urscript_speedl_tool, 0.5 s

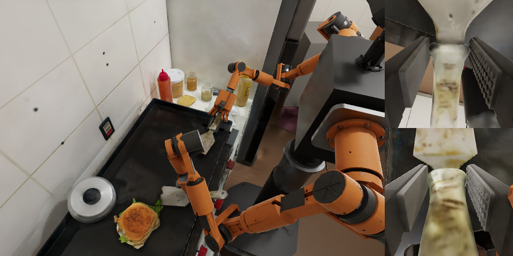R 99 847 701, -41 63 -66, -85 1 53, 34. L 20 835 354, 25 97 -1, 1 1 100, 35. Camera 1072, 0 77 64, 100 0 0

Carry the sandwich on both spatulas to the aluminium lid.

speedl(in_tool([0.000, 0.000, 0.000, 0.00, 0.00, 0.00]), a=5) # right
rq_move(255) # right
speedl(in_tool([-0.006, 0.003, 0.004, -0.02, -0.01, -0.07]), a=5) # left
rq_move(255) # left
